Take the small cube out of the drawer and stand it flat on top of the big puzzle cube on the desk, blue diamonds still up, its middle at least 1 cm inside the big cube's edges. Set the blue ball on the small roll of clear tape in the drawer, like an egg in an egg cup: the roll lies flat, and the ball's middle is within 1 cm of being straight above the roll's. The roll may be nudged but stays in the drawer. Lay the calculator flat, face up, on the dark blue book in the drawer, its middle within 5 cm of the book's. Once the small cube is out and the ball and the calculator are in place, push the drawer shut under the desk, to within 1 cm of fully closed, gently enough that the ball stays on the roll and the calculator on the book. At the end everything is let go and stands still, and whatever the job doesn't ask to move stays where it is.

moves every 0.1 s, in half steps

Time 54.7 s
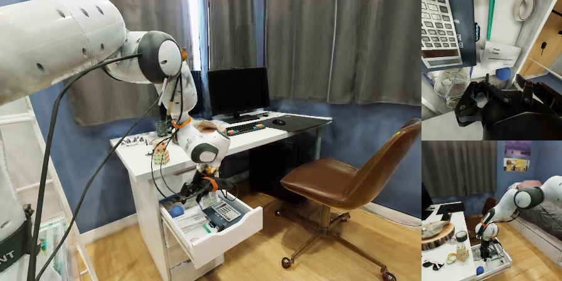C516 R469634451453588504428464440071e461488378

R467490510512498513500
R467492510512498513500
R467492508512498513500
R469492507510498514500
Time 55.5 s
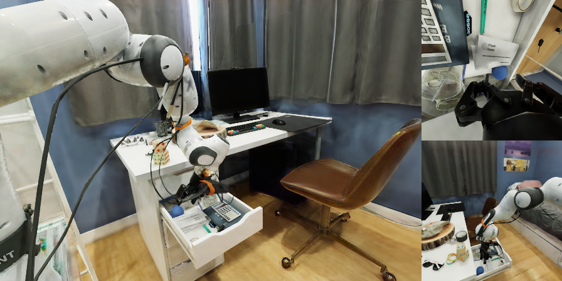C516 R464635450447585505431461439071e463490378

R489486512510500505500
R489486512510500505500
R489486512510500505500
R492488509507500504500
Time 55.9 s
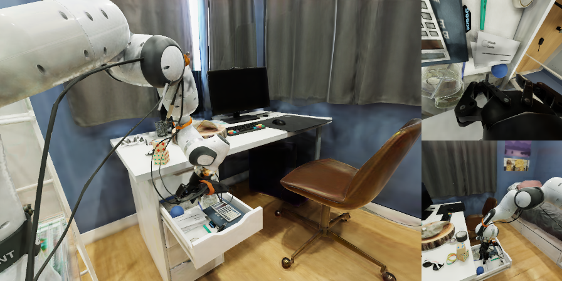C516 R463634452446584507432461438071e463490377

R497492503505500503500
R498494499
R499496496
R499498498
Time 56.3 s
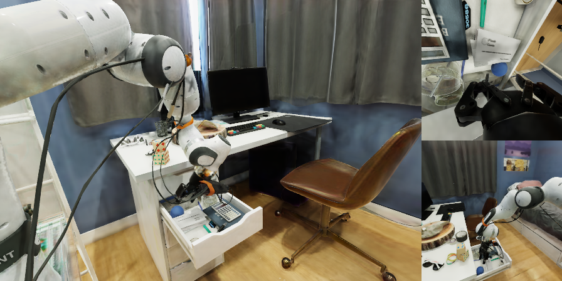C516 R463633452444583509432461437071e464489377

hold
hold
hold
hold
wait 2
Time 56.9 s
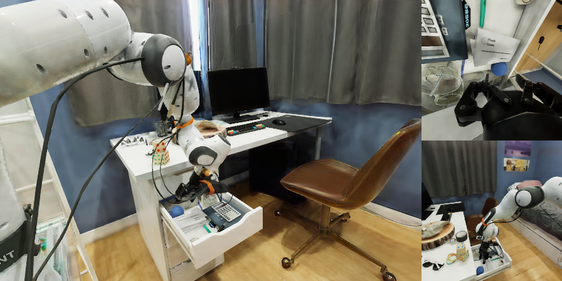C516 R462633452444583509432461437071e464489377

hold
hold
hold
R490516501501500498500
R480530502501502496500
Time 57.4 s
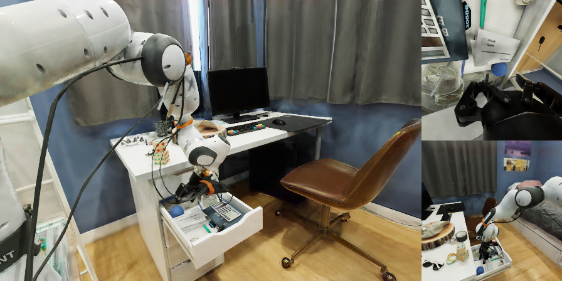C516 R462633452445583509432462437071e464489377

R468546506502502493500
R463556507502502493500
R469552509
R474550510
